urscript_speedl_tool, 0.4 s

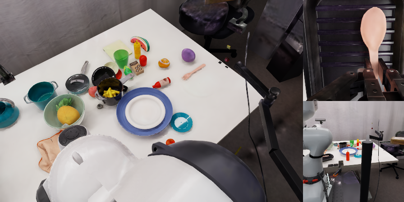R -213 827 190, -5 99 -11, -86 2 51, 14. Camera 857, -1 83 55, 100 1 0

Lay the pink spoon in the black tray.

speedl(in_tool([-0.002, 0.000, 0.018, -0.01, 0.01, 0.00]), a=5)
rq_move(255)
